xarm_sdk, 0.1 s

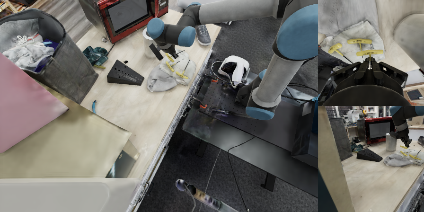R 515 46 81, -18 -44 -88, 86 -50 7, 6. Camera 290 653 798, 19 -35 -92, -88 -47 0
arm.set_servo_cartesian([514.9, 45.6, 80.9, 175.2, 27.7, 57.8])
arm.set_gripper_position(59)

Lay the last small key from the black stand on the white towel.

arm.set_servo_cartesian([514.1, 36.5, 56.7, 175.6, 28.0, 58.1])
arm.set_gripper_position(22)
